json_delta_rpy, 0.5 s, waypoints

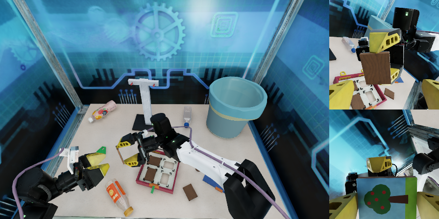R 242 108 270, -29 94 -18, -48 -31 -82, 61. L 201 160 290, 58 -81 -2, -69 -51 51, 76. Camera -42 -63 807, 69 3 -72, 2 -100 -1

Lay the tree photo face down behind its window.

{"right": {"position": {"x": -2.3, "y": 1.1, "z": 9.4}, "rotation": {"roll": 1.1, "pitch": -1.0, "yaw": 0.9}, "grip": 0.22}, "left": {"position": {"x": 0.0, "y": 0.0, "z": -0.8}, "rotation": {"roll": 0.0, "pitch": 0.2, "yaw": 0.0}}}
